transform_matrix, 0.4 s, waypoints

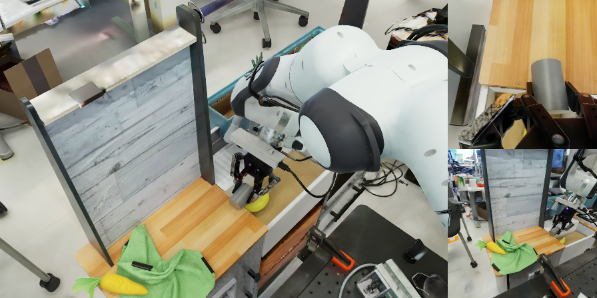R 585 -139 38, -6 56 -82, 99 15 3, 41. Camera 182 290 910, 48 -43 -76, -67 -74 0
matrix: -0.144 0.988 -0.060 0.585 0.812 0.153 0.563 -0.139 0.565 0.032 -0.824 0.038; gripper: 0.041

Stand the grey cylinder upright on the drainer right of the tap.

matrix: -0.438 0.898 -0.038 0.586 0.887 0.439 0.147 -0.231 0.149 0.031 -0.988 0.072; gripper: 0.000
